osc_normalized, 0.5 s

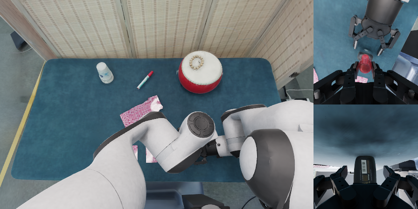R 308 -164 37, 0 87 -49, -100 0 0, 78. L 310 -144 153, 0 -1 -100, -96 -29 0, 28. Camera 199 -34 879, 39 0 -92, -4 -100 -2

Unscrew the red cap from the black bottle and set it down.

[0.001, -0.689, 0.301, -0.145, 0.004, -0.003, -0.84, -0.001, -0.378, 0.005, 0.000, 0.000, 0.000, 0.80]
